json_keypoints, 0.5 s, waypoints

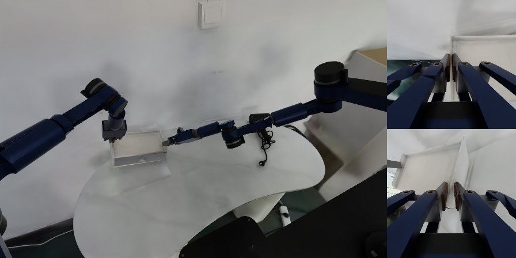R 595 118 88, 48 67 -56, 23 -72 -66, 12. L 651 345 168, 47 25 -84, -2 -95 -30, 3. Camera 18 237 799, 62 -29 -73, -42 -91 0
{"right": {"points": [537.9, 37.1, 155.5, 591.5, 129.4, 98.3, 598.9, 106.8, 77.5]}, "left": {"points": [594.9, 314.1, 269.2, 651.2, 333.4, 164.4, 651.6, 355.7, 171.3]}}

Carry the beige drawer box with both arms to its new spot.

{"right": {"points": [537.6, 28.1, 166.5, 593.2, 116.2, 106.1, 598.1, 101.9, 93.0]}, "left": {"points": [594.6, 305.2, 281.0, 651.3, 326.0, 176.8, 651.5, 345.1, 182.7]}}
